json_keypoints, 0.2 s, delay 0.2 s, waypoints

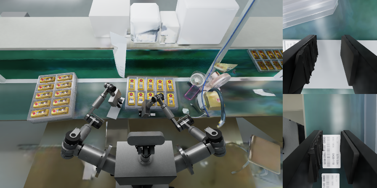R 414 10 16, 1 36 -93, 100 -5 -1, 22. L 495 206 46, -8 -24 -97, -96 29 1, 30. Camera -180 31 1315, 53 -2 -85, -2 -100 1
{"right": {"points": [412.8, -32.9, 128.2, 393.0, 10.8, 16.2, 435.2, 8.8, 16.0]}, "left": {"points": [505.1, 235.6, 162.4, 471.2, 213.9, 46.6, 519.1, 199.1, 46.2]}}

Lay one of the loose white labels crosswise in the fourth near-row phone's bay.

{"right": {"points": [413.0, -33.9, 134.6, 393.1, 8.8, 22.3, 435.1, 6.8, 22.0]}, "left": {"points": [504.3, 235.1, 161.8, 471.7, 214.1, 45.6, 518.6, 199.1, 45.5]}}
